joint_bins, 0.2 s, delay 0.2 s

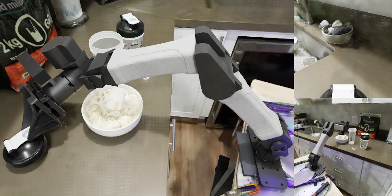R joints -2 137 118 -3 -51 -14, 628 101 73, 61 76 -24, 77 -64 -6, 31. Camera 317 325 493, 8 -66 -75, -99 -13 0

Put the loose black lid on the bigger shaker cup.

124 97 111 121 145 136 0
